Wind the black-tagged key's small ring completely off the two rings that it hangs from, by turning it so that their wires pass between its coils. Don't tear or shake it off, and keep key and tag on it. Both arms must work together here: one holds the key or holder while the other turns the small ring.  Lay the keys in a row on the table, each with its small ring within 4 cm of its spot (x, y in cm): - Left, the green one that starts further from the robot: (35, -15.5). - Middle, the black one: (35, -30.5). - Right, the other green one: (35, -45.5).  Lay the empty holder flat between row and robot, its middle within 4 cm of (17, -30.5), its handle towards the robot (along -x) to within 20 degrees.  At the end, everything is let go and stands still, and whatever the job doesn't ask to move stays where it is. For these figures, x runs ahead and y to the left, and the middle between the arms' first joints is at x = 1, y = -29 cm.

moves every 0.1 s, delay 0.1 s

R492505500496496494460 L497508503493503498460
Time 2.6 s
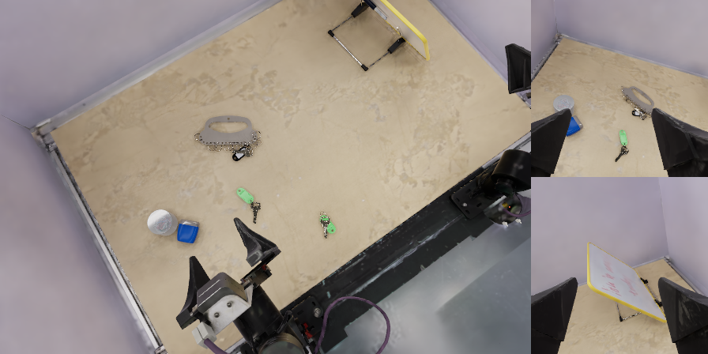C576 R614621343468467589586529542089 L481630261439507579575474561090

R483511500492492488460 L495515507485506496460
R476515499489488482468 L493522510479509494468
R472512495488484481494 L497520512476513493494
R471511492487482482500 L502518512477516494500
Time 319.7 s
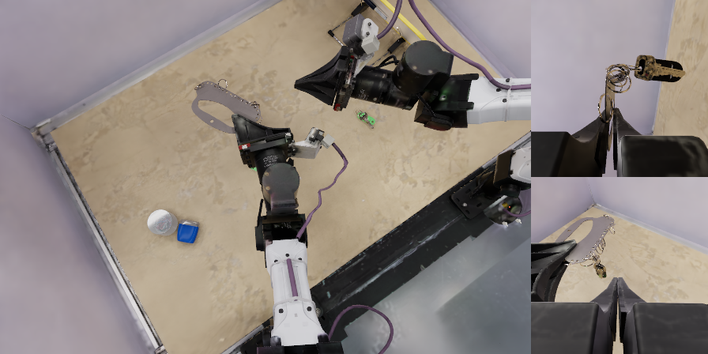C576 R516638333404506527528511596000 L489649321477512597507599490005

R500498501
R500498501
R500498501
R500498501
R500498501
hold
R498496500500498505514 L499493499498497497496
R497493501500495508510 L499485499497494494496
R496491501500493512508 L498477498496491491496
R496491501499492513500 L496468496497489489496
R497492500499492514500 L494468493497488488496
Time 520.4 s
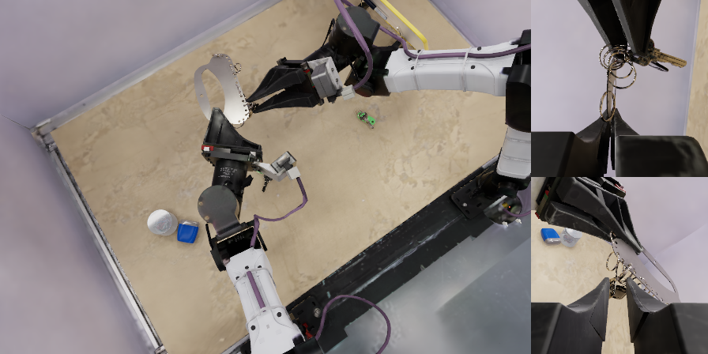C576 R496640321422496437455434560018 L482639319514497599505600503002

R501507499515498511490
R502508500515498511490 L500500499
R502509500514498511490
R502510500514498511490 L501501500
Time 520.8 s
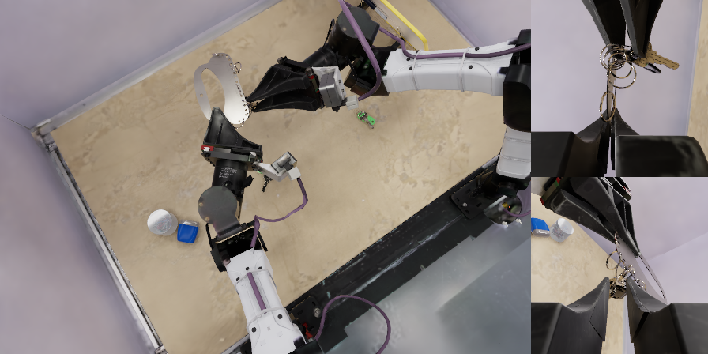C576 R496639320425496434464419547018 L482638319514496599504600503002

R502511499514498512490 L501501500
R502511499514498512490
R502510499510498508490
R502510500506499504490
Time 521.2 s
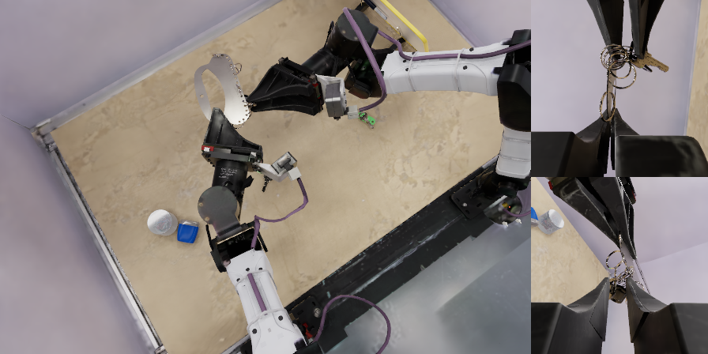C576 R496639320427495432474410534018 L482638319514497599505600503002

R502509500
R502509500
R502509500
R502509500499500497490
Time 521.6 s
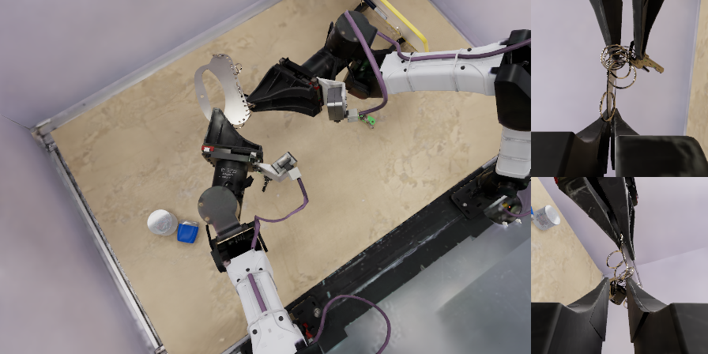C576 R496639320428495431478407530018 L482638319514497599505600503002

R501509500498500497490
R501508500498500497490
R501506499498500497490 L500497499
R500506500498500497490 L500496499
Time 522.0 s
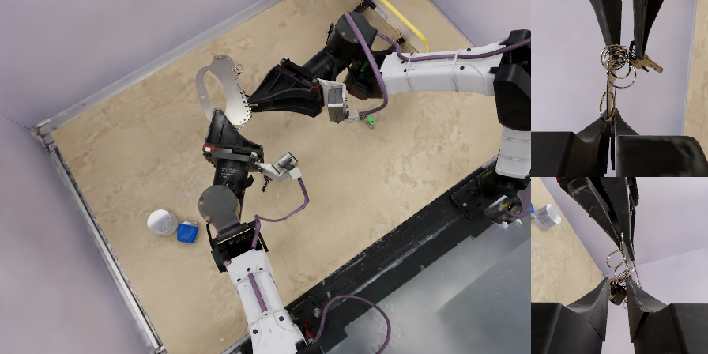C576 R497640321428495431478407529018 L483639319514498599505600501002

R500505499498500497490 L500496499
R500504499498500497490 L500496499
R500504500498500497490 L500496499
R500504500498500497490 L500495499
R500504500498500497490 L500496499
R500504500 L500496499
R500503500 L500496499
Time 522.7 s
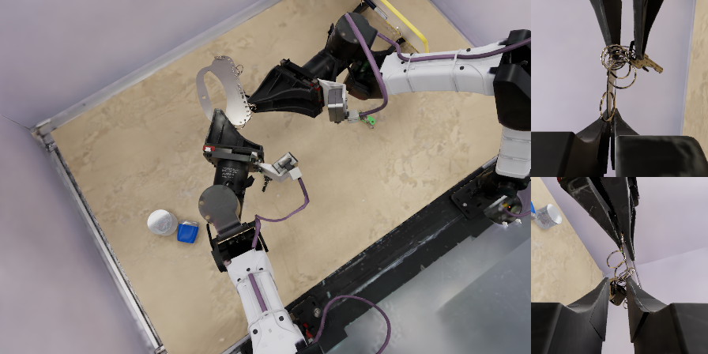C576 R497641321428496431478407529018 L483639319514498599506600501002

R500503500 L499496499
R500503500 L499496499
R500503500 L500496499
R500502500 L499496499
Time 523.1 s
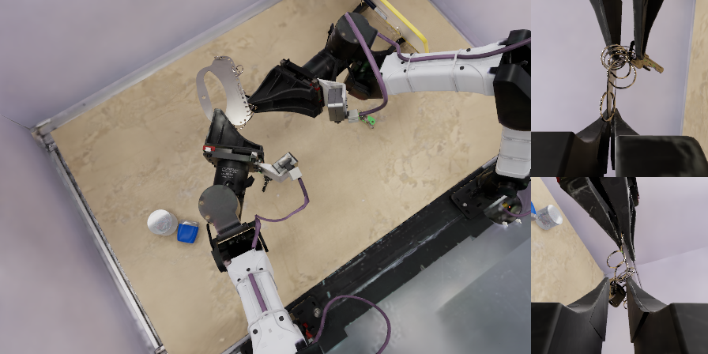C576 R497641320428496431477407530018 L483639319514499599506600501002

R500502500 L499496499
L499495500
L499495500
L499495500
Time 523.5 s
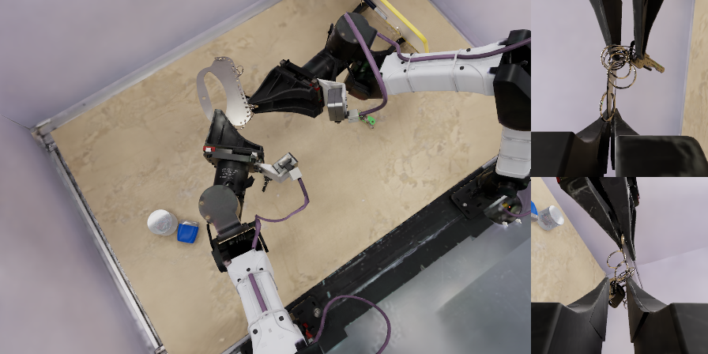C576 R497641320428496431476408530018 L483640319514499599506600500002

L499495500
L500495500
L500495500
L500495500
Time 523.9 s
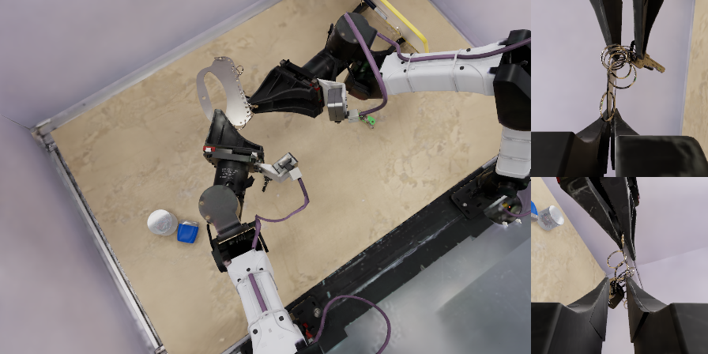C576 R497641320428496431476408530018 L483640319514499599506600501002

L500495500
L500496500
L500496500
L500496500
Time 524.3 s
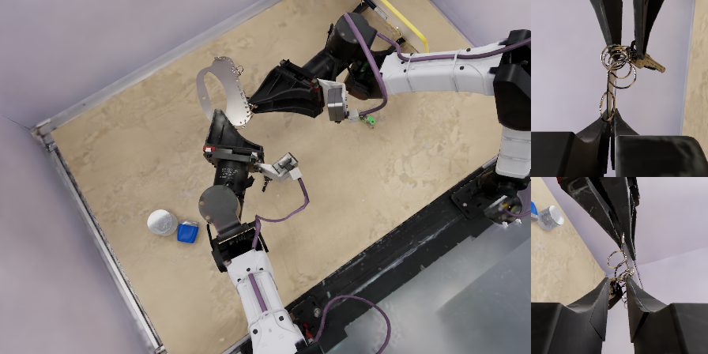C576 R497641320428496431476408530018 L483639319514499599506600501002

L500496500
L500496500
L500496500
L500496500
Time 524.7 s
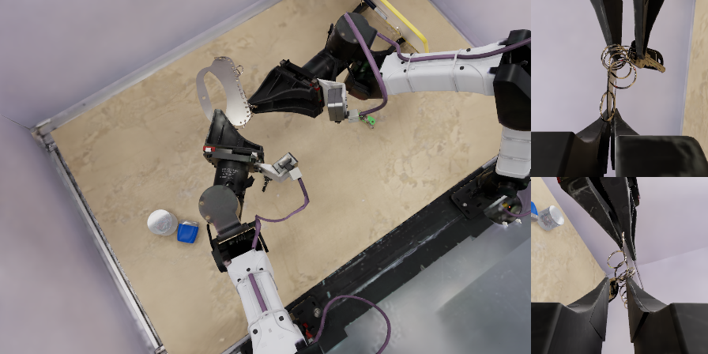C576 R497641320428496431476408530018 L483639319514499599506600501002

L500496500
L500496500
L500496500
L500496500
L500496500
L500496500
L500496500
L500496500
L500496500
R500501500501500500490 L499497500
L499497500
R500501500501500501490 L498496500
L498496500
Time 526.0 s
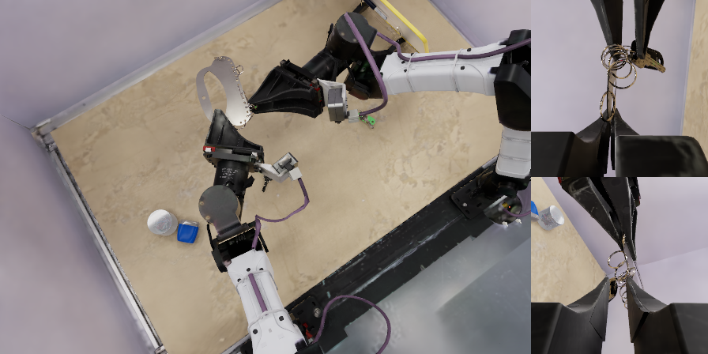C576 R497641320428496431476408530018 L483639319514498599505600501002

L497496500
R499501500501500502490 L496496500
L496496500
R499501500502500502490 L495496500
R500501500502500502490 L495497500
R500501500502501502490 L494497500
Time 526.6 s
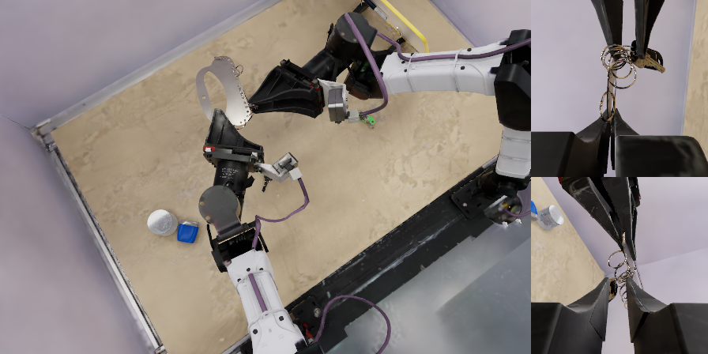C576 R497641320428496431477407529018 L483639319514498599505600501002

L494498501
R500502500 L494498501
R499502501 L494498501
R499502501 L493498501
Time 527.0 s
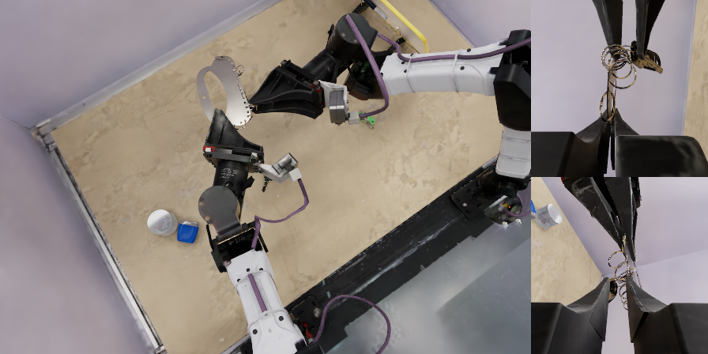C576 R497641320428496430479406527018 L483639319515498599505600501002

R499502501 L494498501
R499502502 L495498501
L496497501
L496497501
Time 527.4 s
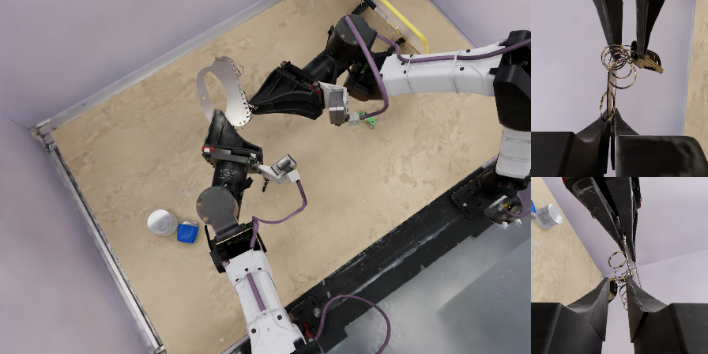C576 R497641320428496430479406527018 L483639319516498599505600501002

L496497501
L496497501
L497497500
L497497500
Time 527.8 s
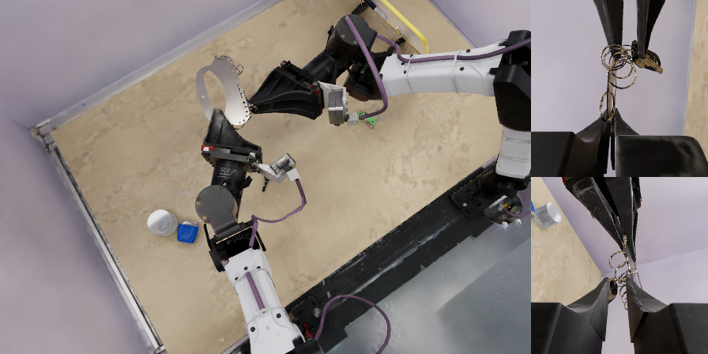C576 R497641320428496431479406528018 L482639319516498599505600501002

L498497499
L498497499
L498498499
L498498499
L498498499
L498498499
L498498500
L499498500
L499498500
L499498500
L499498500
L499498500
R501501500503499502490 L499498500
R501501500506499505490 L498498499
R501502500508499507490 L498499499
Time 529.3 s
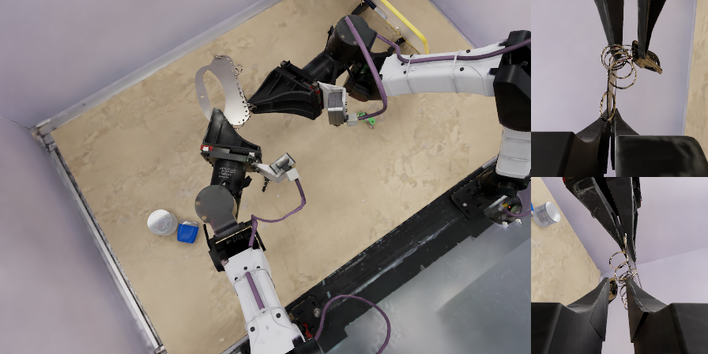C576 R497641320427496431480406527018 L482639319516498599505600501002

R502503499509498508490 L498500499
R502504499510498509490 L498500499
R502505499511498510490 L498501499
R502505499512498511490 L498502498
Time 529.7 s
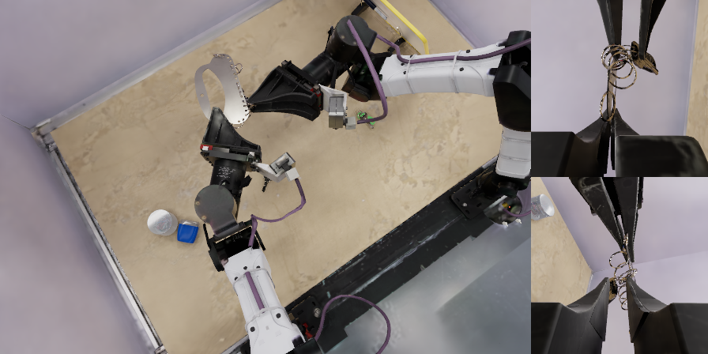C576 R496640320427496432487403520018 L482638319516497599505600502002

R502505499512498511490 L498502498
R502505499512498511490 L498502498
R502506499512498511490 L497502498
R502506498509498509490 L497502498
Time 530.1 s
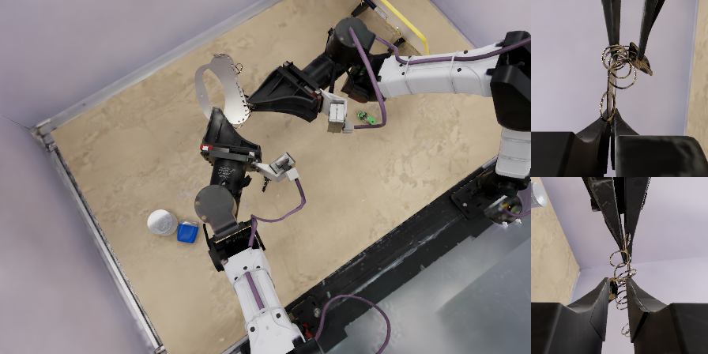C576 R496641321427496432496401510018 L482638319516497599505600502002

R503505498507497506490 L498502498
R503505498504497504490 L498502499
R503505498503497502490 L498502499
R503506498502497501490 L498502499
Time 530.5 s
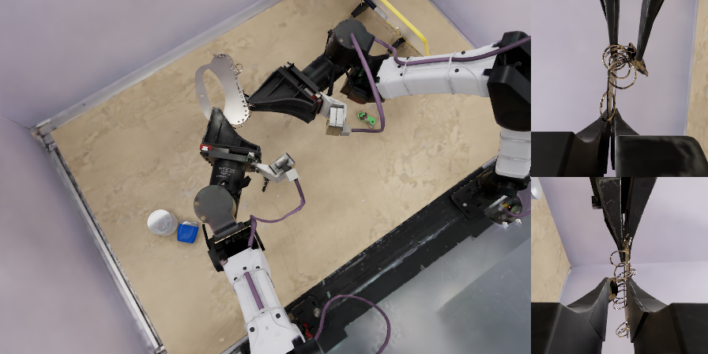C576 R496641321427496432501400505018 L482638319516497599505600502002

R503505498502497501490 L498502499
R503505498501497501490 L498502499
R503506498501497500490 L498502499
R503506498501497500490 L498502499
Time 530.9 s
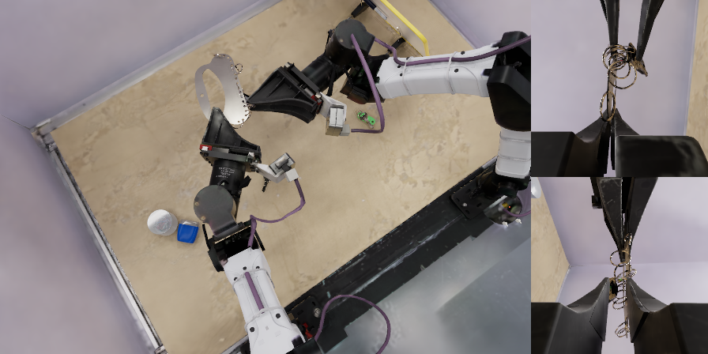C576 R496640321427496432502400504018 L482638319516497599505600502002

R503506498501497500490 L498502499
R503506498501497500490 L498502499
R503506498501497500490 L498502499
R504506498501497500490 L499502499
R504505498497496497490 L499502499
R504505499494495493490 L498503499
R504504499491494490490 L498503500
R504502499488493488490 L498503500
R504501500487493486490 L498502500
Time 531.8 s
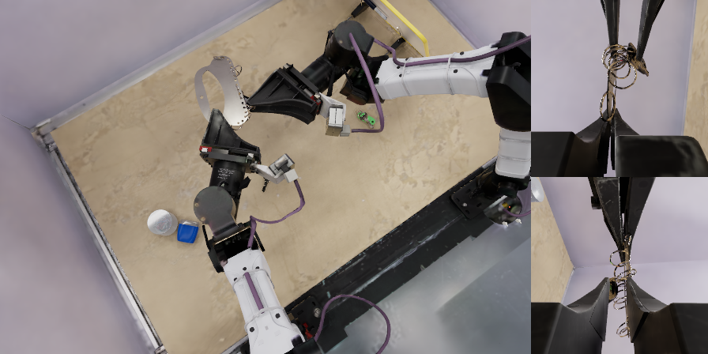C576 R496641320427496431499400508018 L482639319516498599506600501002

R504501500486492485490 L498503500
R505501501486492485490 L498504501
R505502501486492484490 L499506501
R506502502486492484490 L499507502
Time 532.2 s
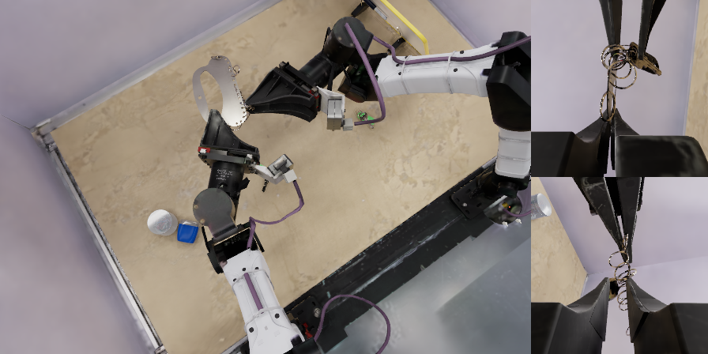C576 R495641320429495430488403519018 L481639318515497599506600503002

R506502503486492484490 L500508502
R506502504486493484490 L500509503
R506503504486493483490 L500511503
R507502505486493483490 L501512503
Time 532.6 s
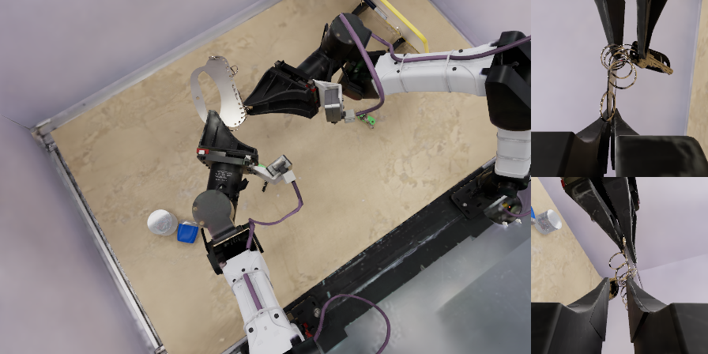C576 R495640319431495428476407530018 L480638318514496599505600504002

R507502505486492483490 L501512503
R508503506489493486490 L502512504
R509503506493494490490 L502512504
R509502506496495494490 L503512504
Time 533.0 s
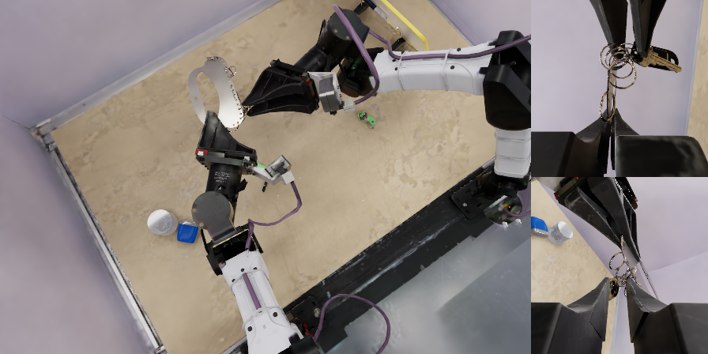C576 R494640319432495427465415539018 L480639317514495599505600504002

R509502506498495495490 L503511504
R509501505498495497490 L503510504
R509499505499495497490 L503508503
R509498504500494499490 L503506502
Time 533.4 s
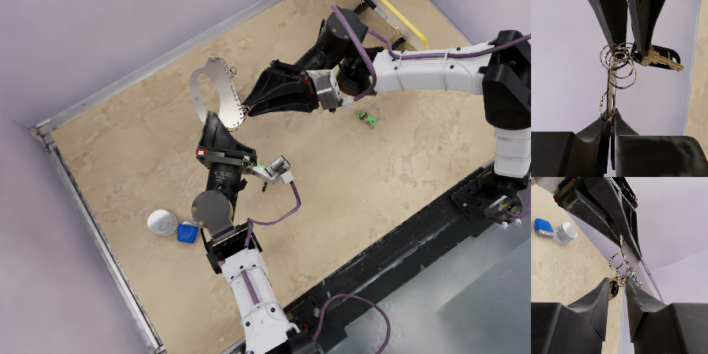C576 R494642319432495427462417541018 L480640318514496599505600504002

R509496503500494500490 L503504501
R509495503501494500490 L503504501
R509495503501494500490 L503503501
R509495503501494501490 L503503501
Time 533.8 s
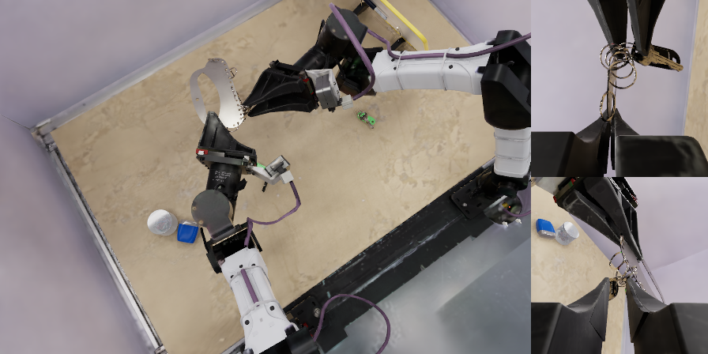C576 R494642320432495427461418542018 L480641318514496599505600503002

R509494503501494501490 L502503501
R509494503501494501490 L502502501
R509494503501495501490 L502502501
R508494503502495501490 L502502501
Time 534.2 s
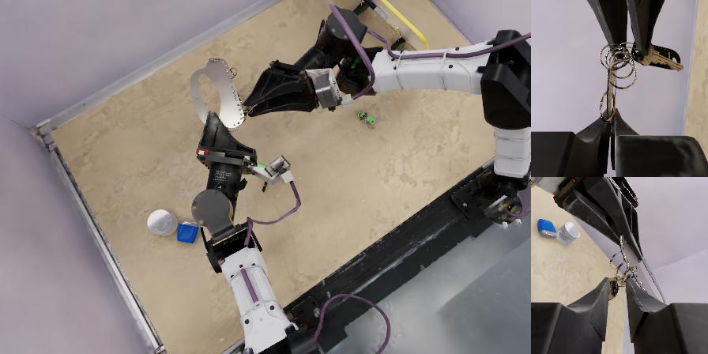C576 R495643320432496427460419542018 L480641318515496599505600503002

R508494503502495501490 L501502500
R507493502502495501490 L501502500
R506493502501496502490
R506493502502496502490
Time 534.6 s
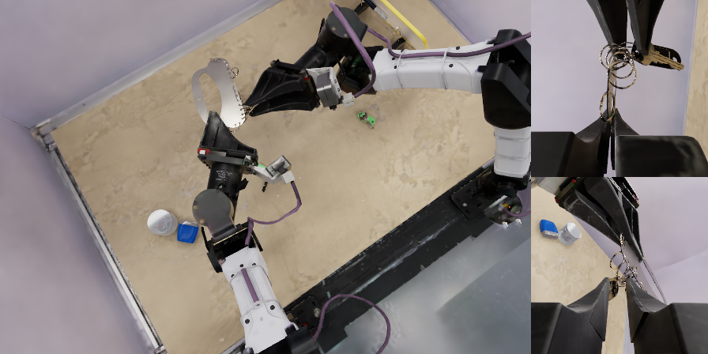C576 R495643320432496426459419542018 L480641318515496599505600503002

R506493502502496502490
R506493501502496502490 L499502500
R505493501502497502490 L499502500
R505493501502497502490 L499502500
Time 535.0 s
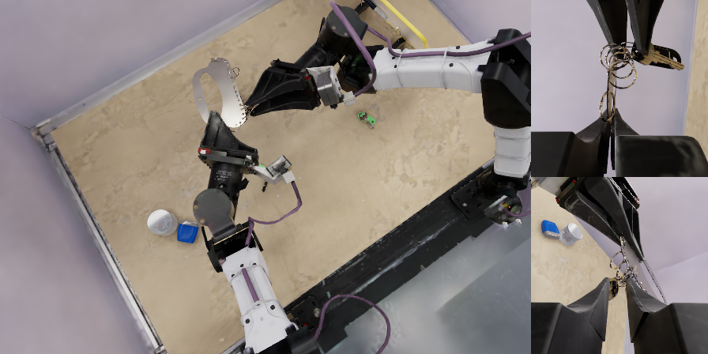C576 R495643320433496426458419542018 L481641319515496599505600503002

R505493501502497502490 L499502500
R505493501502497503490 L499501499
R505493501502497503490 L499501499
R505493501502497503490
R505493501502497503490 L499501499
R505492501502497503490 L498502499
R505492501502497503490 L498503499
R505492501502497503490 L498503499
R505492501502497503490 L498504498
R505492501502497503490 L498504498
R504492501502497503490 L497504498
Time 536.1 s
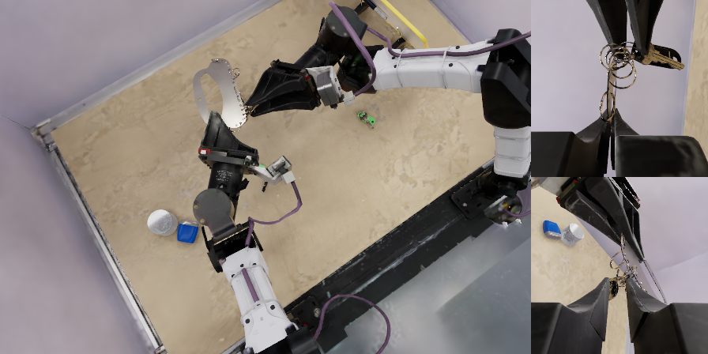C576 R496643320434496425458420542018 L481641318516497599505600502002

R504491502502498503490 L497504498
R503490502502498504490 L496504498
R503490502502498504490 L496504498
R503489502502498504490 L496504498
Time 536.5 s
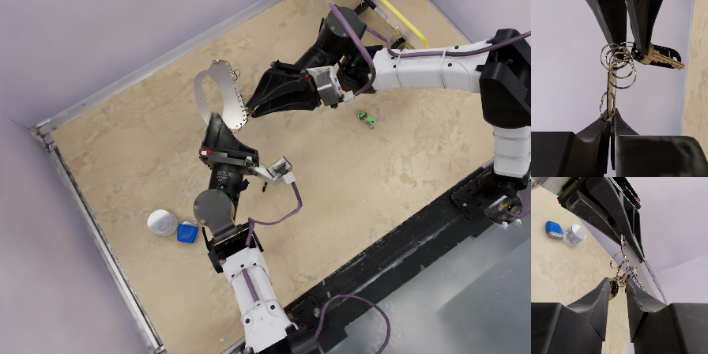C576 R496644320434497425456420542018 L481642318516497599505600502002

R503489502502499504490 L495503498
R502489502502499504490 L495503498
R502489503503500504490 L495503499
R502490503503500504490 L495503499
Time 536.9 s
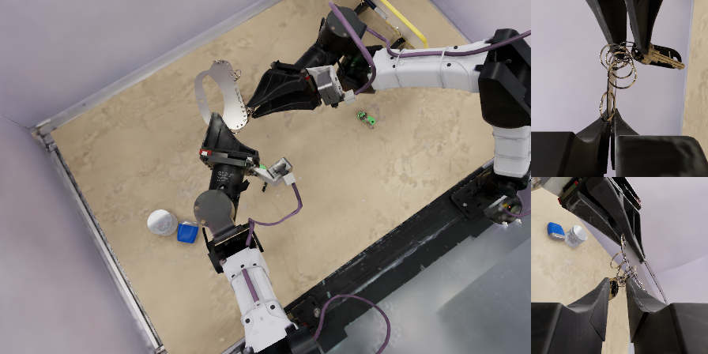C576 R496644320435496424456420542018 L481642318516497599505600502002

R502490503503500504490 L495503499
R502489503503500505490 L495503499
R502488503503500505490 L495502499
R502489503503500505490 L495502499
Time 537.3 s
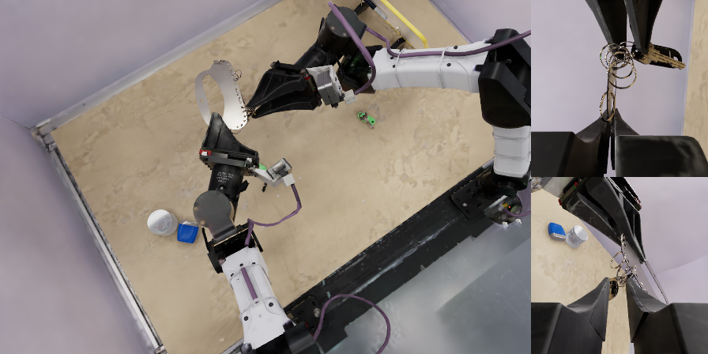C576 R496644319435497424456421542018 L481642318517496598505600503002

R502489503503500505490 L495502499
R502489503503500505490 L495502499
R502489503503500504490 L495502499
R502489503503500504490 L495502499
R502489503501501503490 L496502499
R501488503500503501490 L497500499
R501488503498504499490 L498499500
R501488503497505498490 L499499500
R501487503495506496490 L500498500
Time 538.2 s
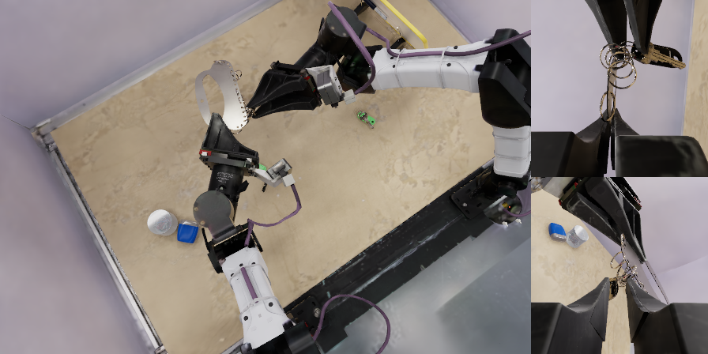C576 R496644319435497424455421542018 L481642318517496598505600503002

R501487503494508495490 L501497500
R501487503493509494490 L502495500
R501487503493509494490 L503494500
R500486504493509494490 L504493500
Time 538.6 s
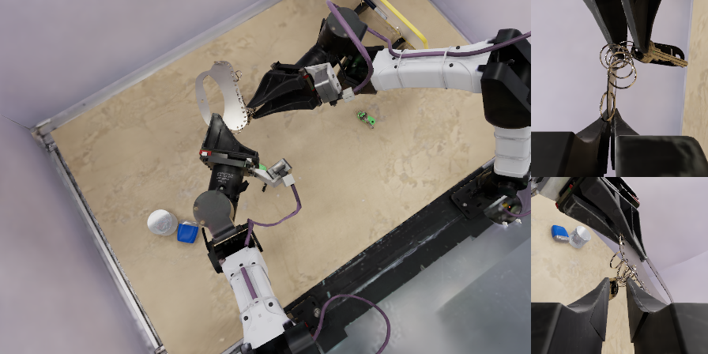C576 R496644319433497426452426547018 L481643318517497598505600502002

R500486503493509495490 L505491500
R500485503493510495490 L505490500
R499485502493510495490 L506488500
R499484502494510495490 L507487499
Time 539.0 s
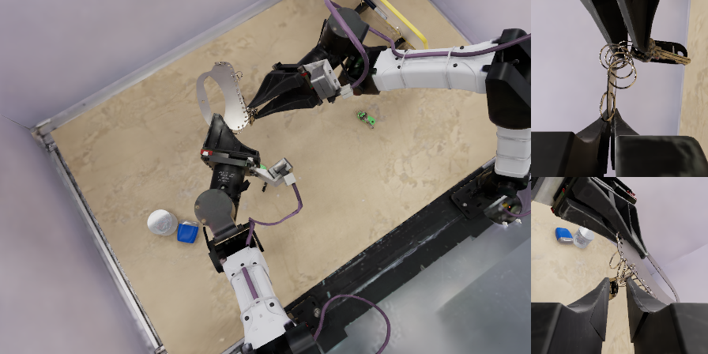C576 R497645320430497428449432553018 L482643318517498599506600501002

R499484502494510495490 L507486499
R499485502495508497490 L508487500
R499486502497507499490 L507488500
R499488502498506500490 L507489500
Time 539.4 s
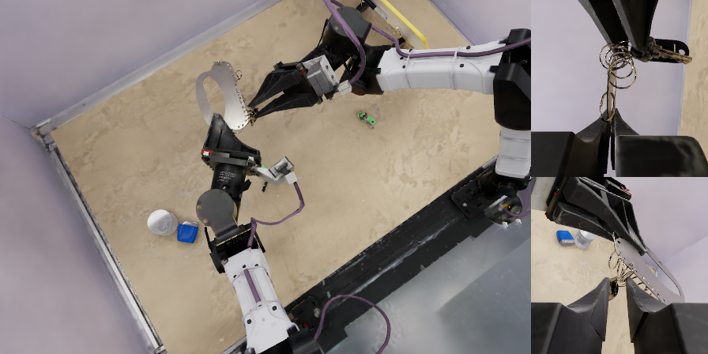C576 R496644320427497432447439559018 L482643318515498599506600501002

R499488501500506501490 L507489500
R499488501500506502490 L507489500
R499488501501505502490 L507489500
R499489502501504502490 L506491501
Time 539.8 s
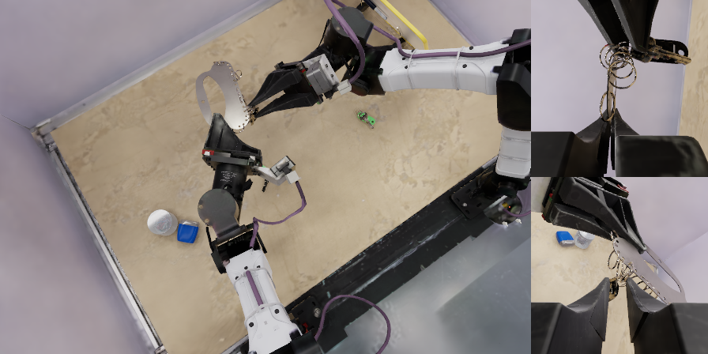C576 R497643320425497434448441561018 L482642318514498599506600501002

R498494502501503502490 L505495502
R498497502 L504499502
R498498501 L504500502
R499498501 L504499502
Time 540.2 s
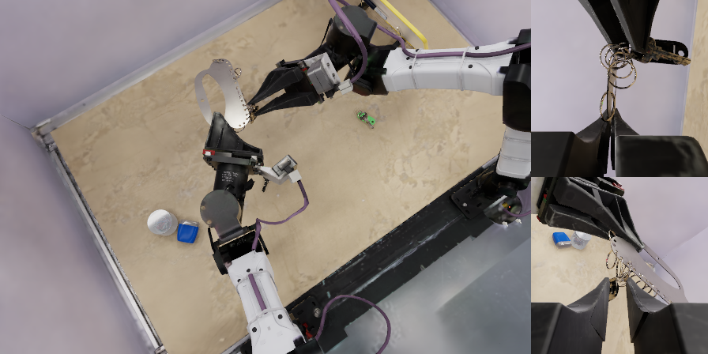C576 R497641320424497435449441562018 L482640318513497599505600502002

R499498501 L504499502
L504499502
L504499501
L504499501
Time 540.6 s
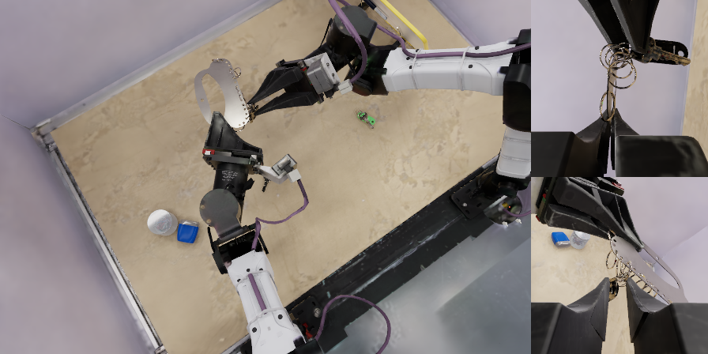C576 R496641320423497436450440563018 L482640318513497599505600502002

L504500501
L504500501
L504500501
L504500501
L503500501
L501500501
L500501502
L500501502
L499501502
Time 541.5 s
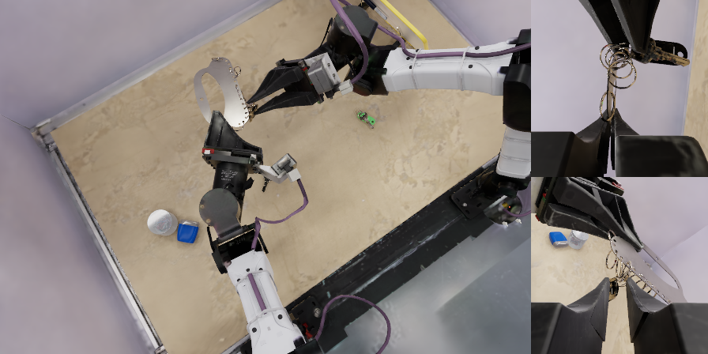C576 R496641321423496436451439562018 L482640318513497599505600502002

L498501502
L498501502
L497501502
L496501502
